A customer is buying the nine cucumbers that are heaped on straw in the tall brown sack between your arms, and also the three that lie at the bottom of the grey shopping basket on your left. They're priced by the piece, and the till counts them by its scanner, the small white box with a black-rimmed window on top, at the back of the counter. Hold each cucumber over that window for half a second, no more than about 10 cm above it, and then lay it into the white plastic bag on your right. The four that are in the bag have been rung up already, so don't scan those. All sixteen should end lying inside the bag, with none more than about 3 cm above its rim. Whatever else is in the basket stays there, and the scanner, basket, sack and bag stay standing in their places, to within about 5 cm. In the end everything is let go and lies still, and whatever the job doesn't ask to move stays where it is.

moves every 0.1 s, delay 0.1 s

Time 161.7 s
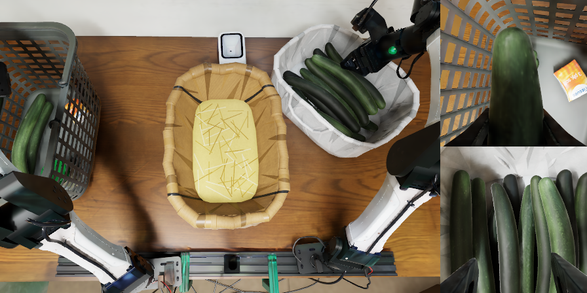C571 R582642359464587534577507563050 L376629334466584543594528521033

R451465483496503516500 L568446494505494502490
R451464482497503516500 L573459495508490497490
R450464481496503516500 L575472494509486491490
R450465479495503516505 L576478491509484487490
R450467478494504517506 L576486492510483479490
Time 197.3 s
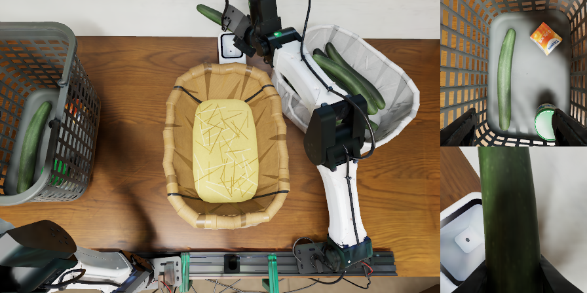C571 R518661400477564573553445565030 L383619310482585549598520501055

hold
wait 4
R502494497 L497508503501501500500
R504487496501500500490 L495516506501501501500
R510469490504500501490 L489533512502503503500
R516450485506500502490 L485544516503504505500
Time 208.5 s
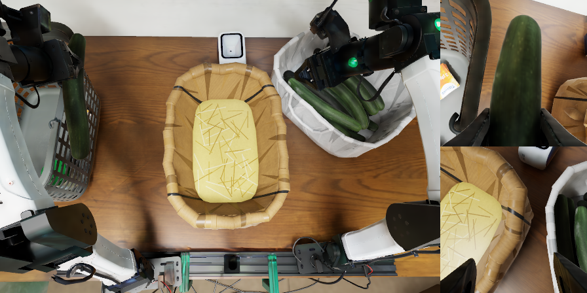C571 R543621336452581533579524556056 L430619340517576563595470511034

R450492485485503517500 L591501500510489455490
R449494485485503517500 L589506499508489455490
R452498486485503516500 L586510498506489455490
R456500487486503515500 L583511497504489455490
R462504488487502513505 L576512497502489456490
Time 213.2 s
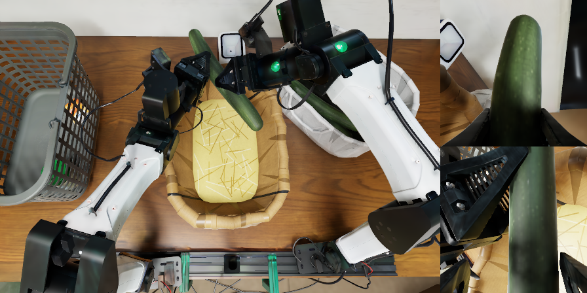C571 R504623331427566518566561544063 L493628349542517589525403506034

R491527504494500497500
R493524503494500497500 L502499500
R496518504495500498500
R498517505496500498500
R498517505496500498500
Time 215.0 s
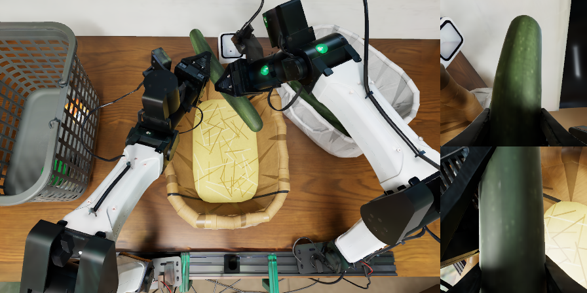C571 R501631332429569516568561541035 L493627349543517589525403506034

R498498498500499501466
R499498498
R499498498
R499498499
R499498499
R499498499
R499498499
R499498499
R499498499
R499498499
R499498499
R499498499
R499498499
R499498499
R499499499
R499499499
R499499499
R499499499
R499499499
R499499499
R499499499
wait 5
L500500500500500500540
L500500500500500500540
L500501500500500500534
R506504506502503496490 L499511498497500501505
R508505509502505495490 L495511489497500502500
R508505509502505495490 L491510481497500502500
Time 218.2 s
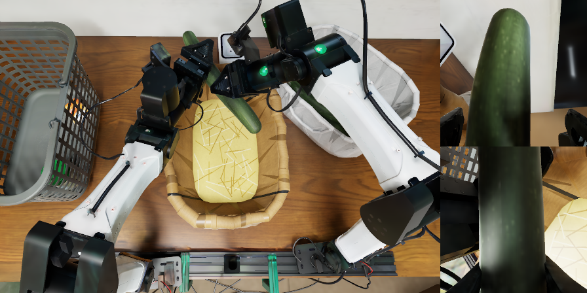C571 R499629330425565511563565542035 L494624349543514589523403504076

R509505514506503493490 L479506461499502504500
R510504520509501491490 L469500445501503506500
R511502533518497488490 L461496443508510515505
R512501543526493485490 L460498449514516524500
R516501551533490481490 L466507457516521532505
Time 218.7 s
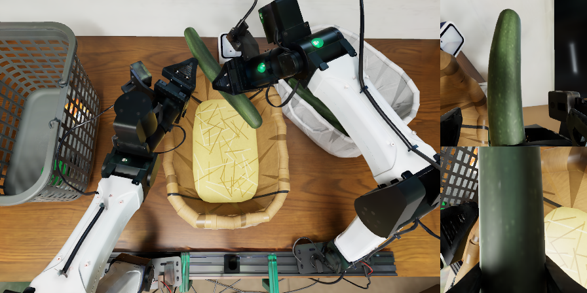C571 R500630337431571517567553552035 L480620333545513588532405498080

R520502555536489478490 L474513460516525536500
R522502556537489477490 L479512462518527537500
R523501556538489476490 L481508462521529537500
R522499557539488476490 L482502462523530536506
R523498556539488475490 L482493463527531536506
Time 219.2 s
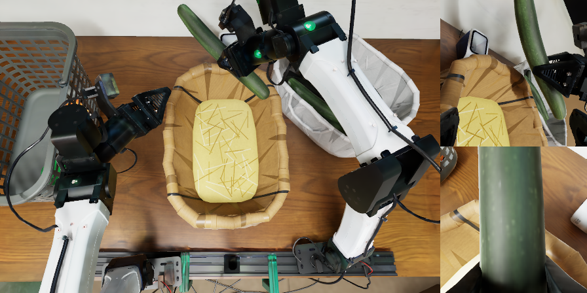C571 R503632354443574536564513575035 L467626322557524579561423479084

R523498555538489475490 L481484465531532536506
R524498555538489474490 L480483467534533537500
R524500555537490474490 L478485471536533537505
R525504554536490473490 L474488472537532537500
R526516555532491473490 L473488475537529535500
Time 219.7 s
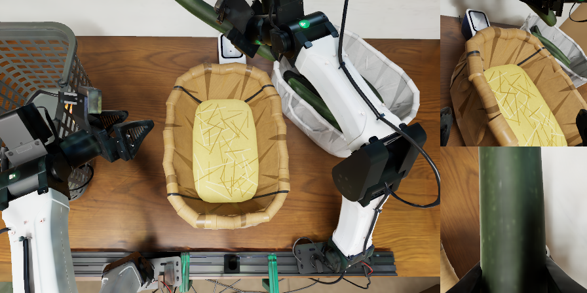C571 R507628375451560563546457577035 L458625309569536562571451449094

R526529556529491472490 L472488478537527533500
R524545553522493475490 L476489484534523528500
R522554549515494478490 L481491489530520524500
R518557539506497484490 L488494497526514518500
R513552534502499489490 L494498500518509511500
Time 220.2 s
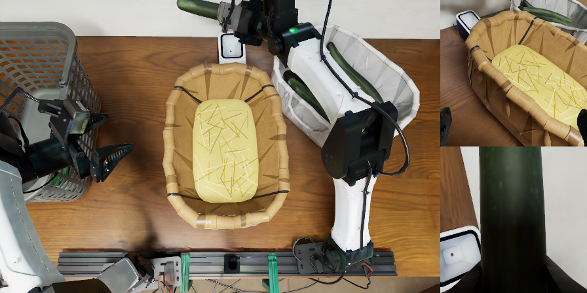C571 R512647396456552573517425564035 L450622301573542554563490423094

R510534527502501494490 L497499499510504505500
R508522523502502497490 L497499499505502502500
R508509518502503499490 L498499499
R509504515502503500490 L498499499
R510499511502503500490 L498499499
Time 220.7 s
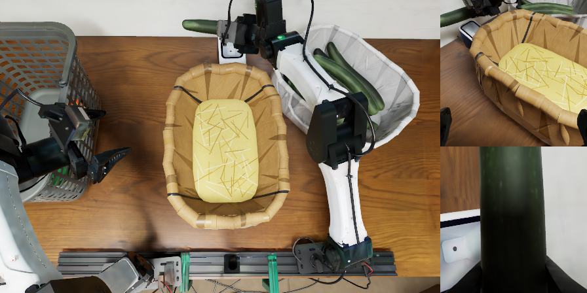C571 R512661402457556571511425566035 L449622301573542554560499420094

R510496509502503500490
R509494508502503501490
R508494507501503501490
R508495507501503501490 L501498501
R508495507501503501490
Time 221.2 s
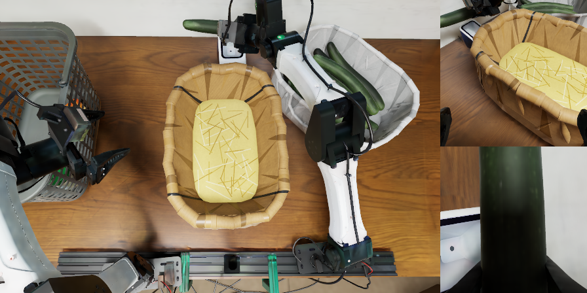C571 R513661403458556571511425565035 L449622301573542554560500420094

R508497505501503501490
R506498504
R503499502
hold
R502493499
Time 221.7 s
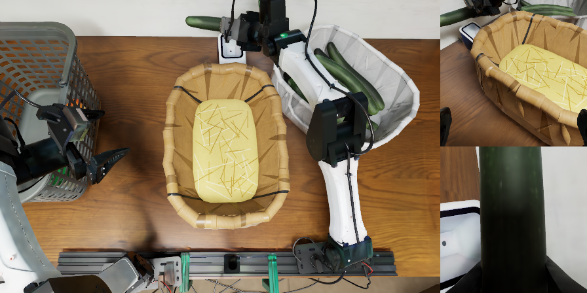C571 R515660404458555572513425565035 L449622301573541555560500420094

R504486498502501500490
R509470493504501501490
R515453489506501502490
R530435481505504503490
R542414476507506505490
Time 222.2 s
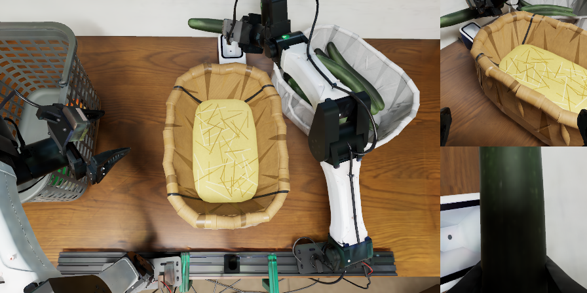C571 R518661403460557572513426566035 L449622301573541555560499420094

R556417471503510508490
R565435466497513509490
R570466463489515510490
R569490463484515511490
R568499464482516512490
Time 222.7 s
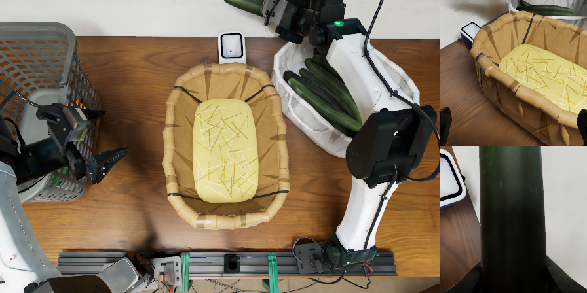C571 R544640394470557576531430565035 L449622301573541555560499420094

R566497463483516512490
R564490463485516512490
R563485463486516512490
R562484465486516512490
R562481469488516512490
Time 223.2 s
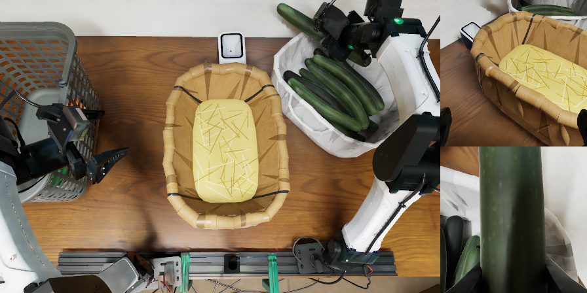C571 R580648379482579559560461570035 L449622301573541555560499420094

R561485474490515512490
R559501475487514513490
R545531480485510515490
R531554486484507516490
R510558491487502516490
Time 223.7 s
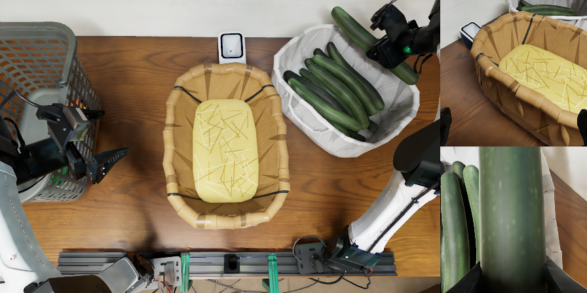C571 R606649370485586549578480559035 L449622301573541555560499420094

R496550494491499514490
R489534496496497511490
R487528496498497509490
R489529495498498507490
R490532494497498506490
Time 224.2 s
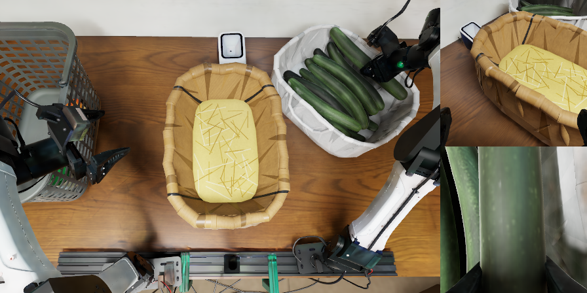C571 R609666369477588543581493558035 L449622301573541555560499420094

R490533492497498506490
R490533492497498505490
R490530491497498505490
R489529490496498505490
R487526488495497506490
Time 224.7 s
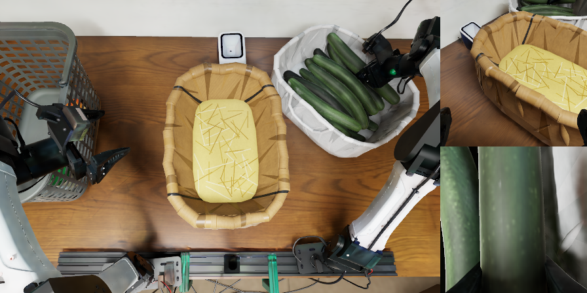C571 R611672371477586545581491557035 L449622301573541555560499420094

R486524486494497506490
R485523486493497505490
R485523486493497505490
R486522486493497505490
R486521486493497505490
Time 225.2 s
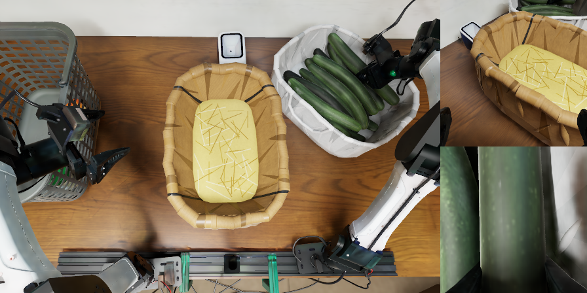C571 R611673371477586546582491557035 L449622301573541555560499420094

R486521487493497505490
R487520487493497505490
R487520488494498504490
R493511494497499502514
R499501499500500500513
R499502498499500501512
R500505500
R500496500500499499500
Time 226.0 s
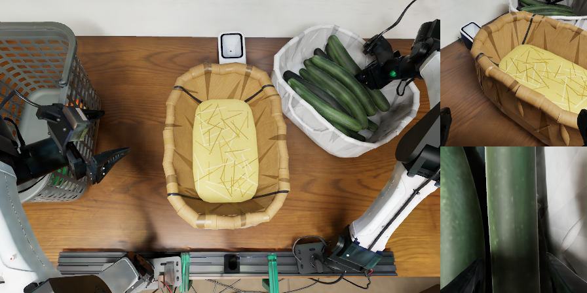C571 R611673370476586546582492557043 L449622301573541555560499420094

R499487500500499498500
R499464499501499496500
R500443499504498494500
R494426491508500493500
R488413483514502493500
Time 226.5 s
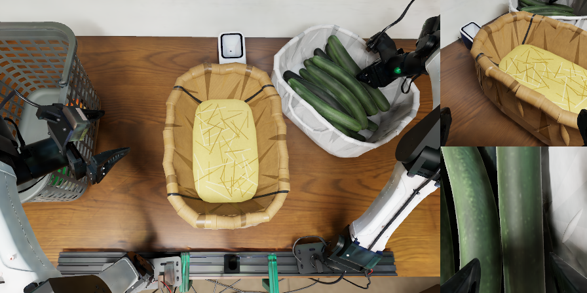C571 R610667368476587542582496556047 L449622301573541555560499420094

R475414464517506496512
R466426451518510500512
R459449441517513506514
R456467437515514510509
R454476434514515513512
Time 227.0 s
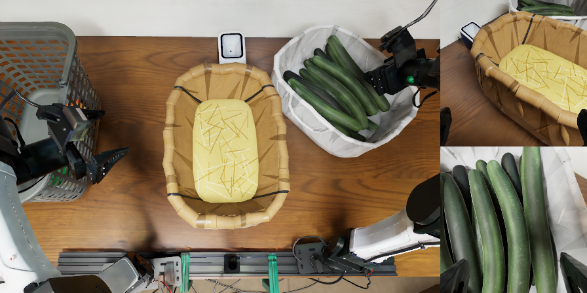C571 R600644351483577562587483546065 L449622301573541555560499420094

R453476435515515514508
R454475435516515514512
R456475436516516514509
R461478438515517514512
R466480441515518513508
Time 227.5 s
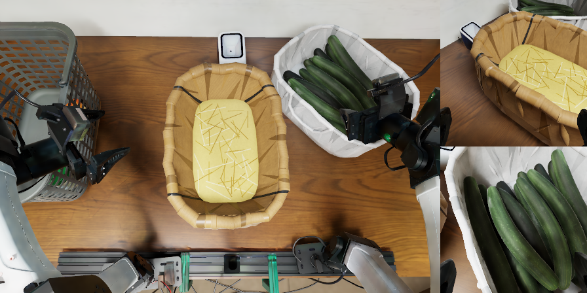C571 R580637322483560578595490529085 L449622301573541555560499420094

R476484451512517512508
R484489459509517510505
R495493473506516508500
R503497482504515505500
R510497491503513503500
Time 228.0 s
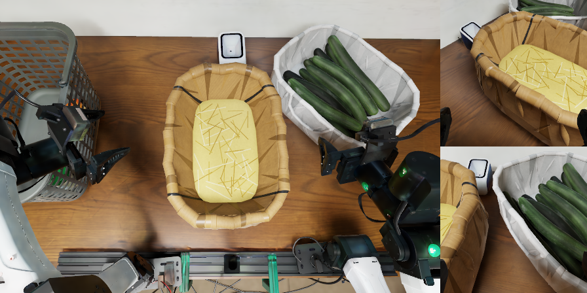C571 R566631303484545588598499518095 L449622301573541555560499420094

R511497495502510501500
R510498498502508500500
R507498498502505499500
R506497497502504499500
R505496497502503499500
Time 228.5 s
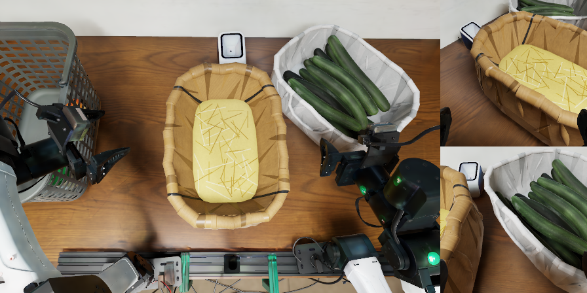C571 R568631302490544589599501510095 L449622301573541555560499420094

R503497498
R502498499
hold
hold
hold
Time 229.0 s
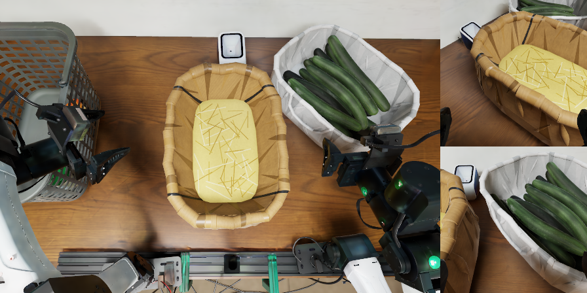C571 R569631301492544590600500508095 L449622301573541555560499420094

hold
hold
hold
hold
hold
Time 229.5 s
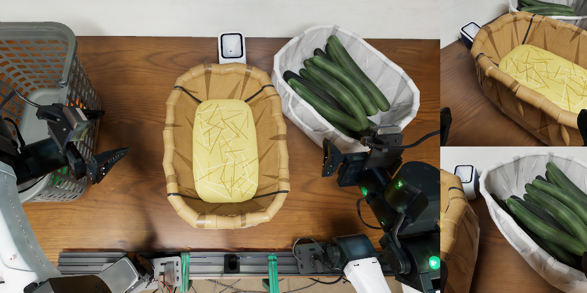C571 R569631301492544590600500508095 L449622301573541555560499420094

hold
hold
hold
hold
hold
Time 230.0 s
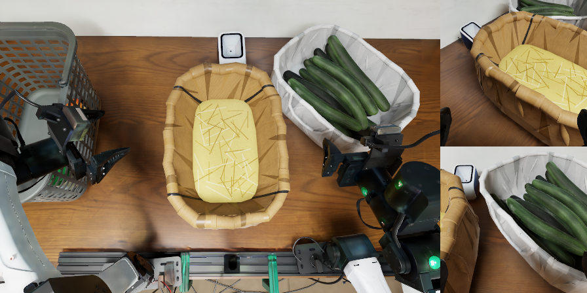C571 R569631301492544590600500508095 L449622301573541555560499420094

hold
hold
hold
hold
hold
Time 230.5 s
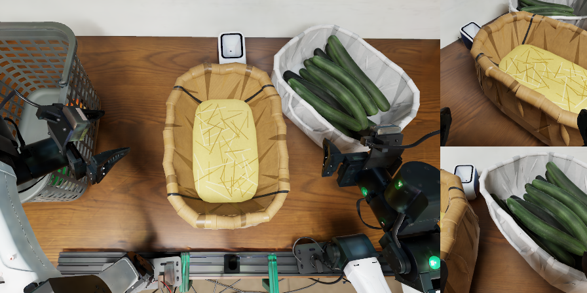C571 R569631301492544590600500508095 L449622301573541555560499420094

done
